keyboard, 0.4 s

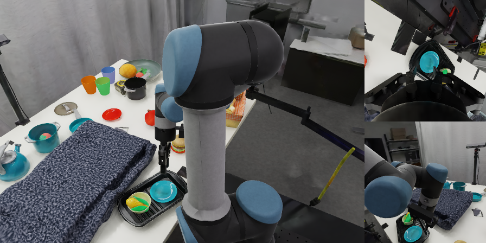R -66 805 713, -4 92 -40, -10 -40 -91, 49. Camera 892, 0 64 77, 100 0 0

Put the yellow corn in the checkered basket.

> a61 s80 i15 q4 l2
